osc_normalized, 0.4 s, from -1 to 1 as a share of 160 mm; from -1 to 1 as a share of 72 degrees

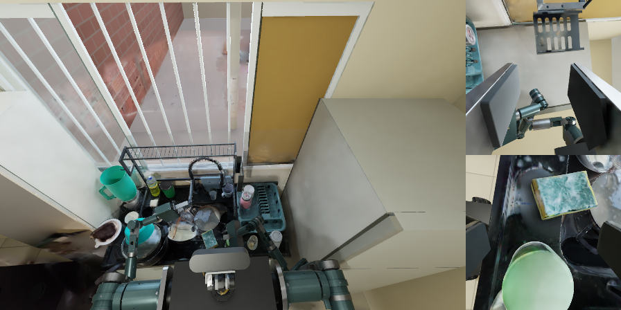R 298 -5 295, 4 51 -86, 99 11 11, 80. L 441 209 509, 31 -94 15, -11 12 99, 35. Camera -73 -21 1544, 65 -4 -76, -6 -100 1

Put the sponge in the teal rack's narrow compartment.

[-0.080, 0.407, -0.064, -0.063, -0.180, 0.385, -1.00, 0.000, 0.000, 0.000, 0.000, 0.000, 0.000, 0.12]
